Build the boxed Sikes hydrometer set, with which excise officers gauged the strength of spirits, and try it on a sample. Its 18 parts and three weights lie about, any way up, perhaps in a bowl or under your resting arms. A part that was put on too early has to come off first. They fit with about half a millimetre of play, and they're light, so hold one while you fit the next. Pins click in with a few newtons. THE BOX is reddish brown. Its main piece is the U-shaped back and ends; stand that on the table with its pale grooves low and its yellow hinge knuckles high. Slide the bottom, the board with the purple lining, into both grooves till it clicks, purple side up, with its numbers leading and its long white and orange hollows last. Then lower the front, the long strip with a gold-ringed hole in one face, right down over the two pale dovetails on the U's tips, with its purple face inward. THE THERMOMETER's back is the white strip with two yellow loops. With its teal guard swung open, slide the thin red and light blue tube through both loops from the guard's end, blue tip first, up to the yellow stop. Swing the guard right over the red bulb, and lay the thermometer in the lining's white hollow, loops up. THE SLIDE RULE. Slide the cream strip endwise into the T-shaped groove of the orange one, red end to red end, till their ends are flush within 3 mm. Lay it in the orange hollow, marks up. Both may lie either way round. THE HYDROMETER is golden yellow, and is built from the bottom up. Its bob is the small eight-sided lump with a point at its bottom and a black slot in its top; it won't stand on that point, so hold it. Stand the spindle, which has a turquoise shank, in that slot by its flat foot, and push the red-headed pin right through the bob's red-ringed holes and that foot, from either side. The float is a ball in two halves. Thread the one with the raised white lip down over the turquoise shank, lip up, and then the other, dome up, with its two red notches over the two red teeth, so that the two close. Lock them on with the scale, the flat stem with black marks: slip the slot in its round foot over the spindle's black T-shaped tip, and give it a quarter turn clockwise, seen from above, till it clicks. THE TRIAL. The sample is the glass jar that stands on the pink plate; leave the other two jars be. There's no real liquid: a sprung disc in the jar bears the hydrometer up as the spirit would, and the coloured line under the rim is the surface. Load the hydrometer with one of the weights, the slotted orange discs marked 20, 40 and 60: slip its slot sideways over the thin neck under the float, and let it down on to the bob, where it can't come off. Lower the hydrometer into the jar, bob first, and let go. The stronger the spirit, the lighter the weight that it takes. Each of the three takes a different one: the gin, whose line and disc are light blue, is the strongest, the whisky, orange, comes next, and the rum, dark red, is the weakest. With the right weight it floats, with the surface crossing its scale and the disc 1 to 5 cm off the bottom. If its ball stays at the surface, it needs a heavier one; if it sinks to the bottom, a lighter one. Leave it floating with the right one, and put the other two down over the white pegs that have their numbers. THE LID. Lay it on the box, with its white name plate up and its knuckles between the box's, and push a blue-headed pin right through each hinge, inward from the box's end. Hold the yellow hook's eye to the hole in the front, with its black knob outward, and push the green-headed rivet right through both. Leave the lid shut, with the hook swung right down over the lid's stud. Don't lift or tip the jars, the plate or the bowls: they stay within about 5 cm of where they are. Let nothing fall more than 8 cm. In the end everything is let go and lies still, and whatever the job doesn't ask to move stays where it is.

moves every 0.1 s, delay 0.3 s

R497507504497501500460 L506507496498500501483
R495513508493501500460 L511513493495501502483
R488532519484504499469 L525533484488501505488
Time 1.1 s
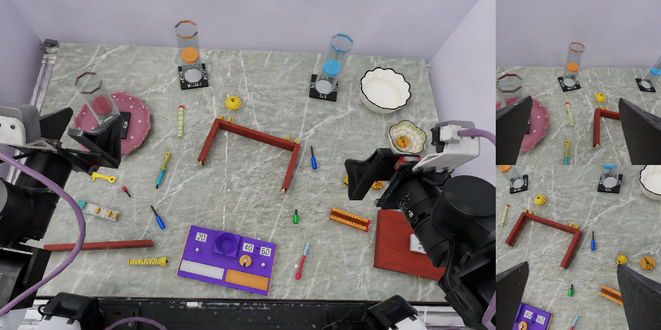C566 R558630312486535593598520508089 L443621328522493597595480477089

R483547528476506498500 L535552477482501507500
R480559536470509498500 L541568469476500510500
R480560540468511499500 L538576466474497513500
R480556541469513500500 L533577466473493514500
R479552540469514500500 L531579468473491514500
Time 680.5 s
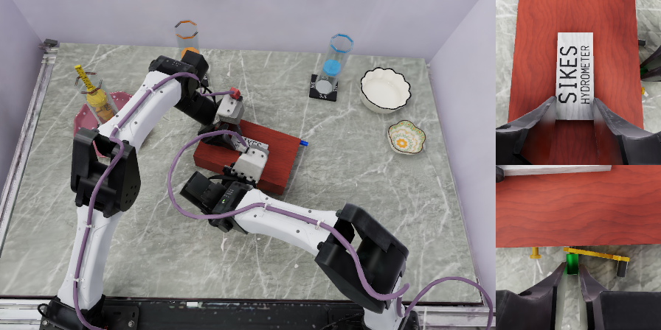C566 R506704328525565571593505463011 L504691351582549470465500406038

R511487525510507500490 L495506464478499508490
R506492516507504501490 L495504478486499505490
R500497507503501501490 L495503493494499503490
R499498505502501501490 L496502496496499502490
R498499504501500501490 L497501499498499501490
R499499504 L497501499
R499499504 L498501498
R499499504 L498501498
R499499504 L499501497
R499499504 L499501497
R499499504 L499501497
R499499504 L499501497
R499499504 L498501498
R498499504 L499501498
R498499504 L499501498
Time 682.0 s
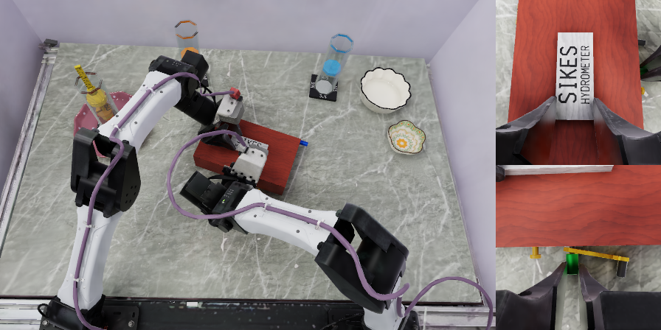C566 R506704328525565571593504464011 L504691351582549470465500406038

R498499504 L499501497
R498499504 L499501498
R498499504 L499501498
R498499503 L499501498
R498499503 L499501498
R499499503 L499501498
R498499503 L499501498
R498499503 L499501498
R498499503 L499501498
R498499503 L499501498
R501499504 L499501498
R503499505500501500490 L499501498
R508494513504503500490 L498503483490500504490
R512489521507506500490 L498506469482500507490
R516484528511508499490 L495506456473500510490
R521479535515511499490 L492507443465499512490
R521479535514511499490 L492506444465499512490
R520480532514510499490 L493507446467500512490
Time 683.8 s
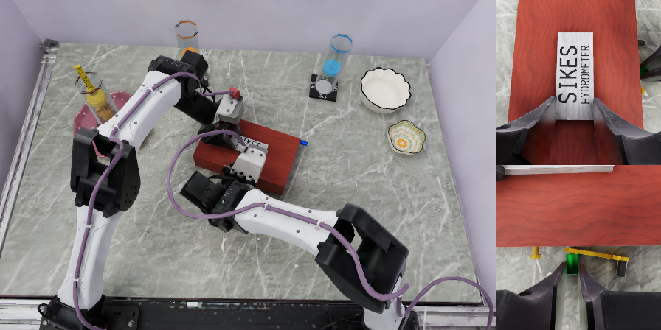C566 R506704328525565572593504464011 L504691351582549470466500406038

R520480532514510499490 L493507446467500512490
R520480532514510499490 L492507446467500512490
R512488520509507500490 L494506466480500507490
R504495508504503500490 L496505487492500503490
R502497505502502500490 L497504491495500502490
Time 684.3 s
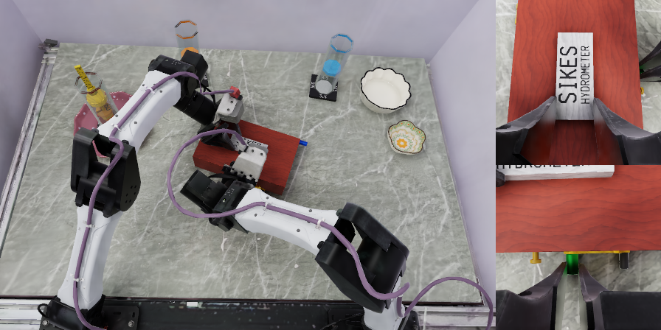C566 R506703329525565572593503464011 L503690351582549470466498406038

R501498503501501500490 L498503496498500501490
R502498503 L498503496
R502498503 L498503495
R502499503 L499503495
R503499503 L499503495
R503499503 L499503495
R503499503 L499503495
R502499503 L499503495
R502499503 L499503495
R502499503 L499503495
R503499503 L499503495
R502499503 L499503495
R502499501 L500502497
R501499500 L500502499499501501490
R500499499500500500490 L499501502500500500490
R499500498 L498500504
R500500498 L498500504
R500500498 L498500504
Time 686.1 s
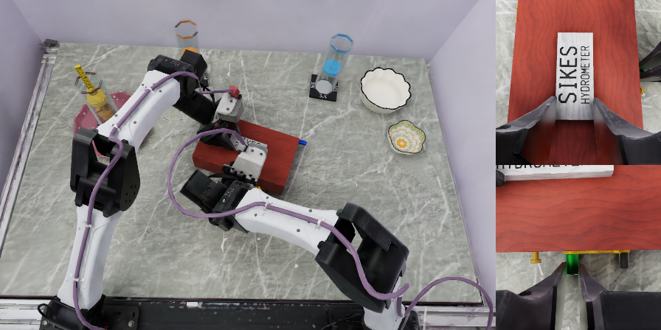C566 R506703329525565572593504464011 L503690351582549470467497406038

R500500498500500500514 L499501503501500500522
R500500498500500500514 L499501503501500500522
R500500498500500500513 L499501504502500500519
R500505491497499499500 L501501512507500498500
R501509486494498498500 L502501512507500498500
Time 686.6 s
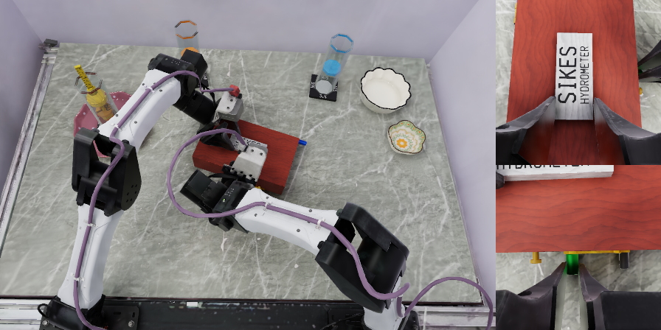C566 R506702331525563574593506463023 L502690349581549467467491406057

R502509487494498498500 L503501512507500498500
R503508488495498498500 L503501511507500498500
R502508489495498498500 L503501511507500498500
R501507490495498499500 L503501510506500498500
R500502485496499499500 L503493504504501499500
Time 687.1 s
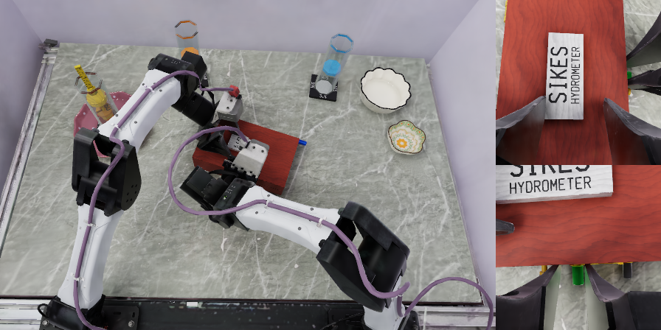C566 R506701332526562574592506462024 L502690349581549467467491406059

R499495482 L503485497
R499488482 L499466493500501501500
R498481485 L494448492
R498478492 L487445490500495502500
R497478498502502503500 L481457484498491503500
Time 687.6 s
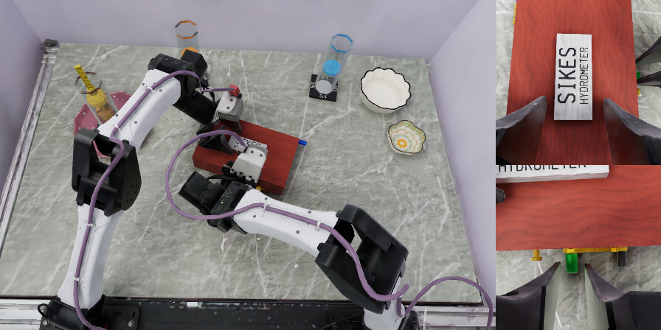C566 R506702326526564572593502464024 L503690351581549468467495406059

R508478496509501500500 L473478475494484505500
R519478491516500496500 L468479484499478505500
R529482489521499492507 L460480490504471507500
R532485492524499491507 L455480496507465508500
R523488502522500494505 L444484493506456511511
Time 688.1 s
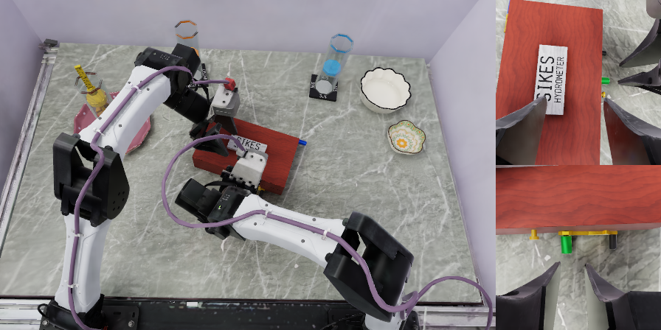C566 R507698321527563573593502464024 L497679341582549472476485404059

R516489507519501497500 L435486491504449513511
R506487510514501499500 L427488488503442515508
R502487510511501500500 L422488488502437515500
R500488508509501500500 L418490485501435516500
R501490507507500499500 L414493482499433516500
